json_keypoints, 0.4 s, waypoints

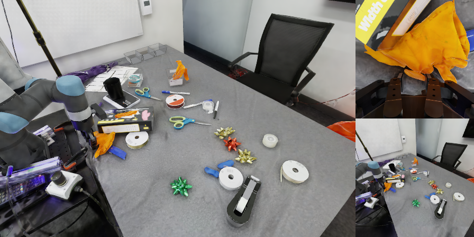R 227 -79 24, -12 -2 -99, 14 -99 0, 31. Camera 271 -718 617, 39 62 -68, 82 -57 -5
{"arm": {"points": [242.3, -77.0, 143.5, 223.7, -53.7, 24.5, 231.0, -104.4, 24.5]}}

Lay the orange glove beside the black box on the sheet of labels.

{"arm": {"points": [242.4, -77.4, 143.5, 226.3, -69.6, 24.4, 229.1, -89.4, 24.4]}}
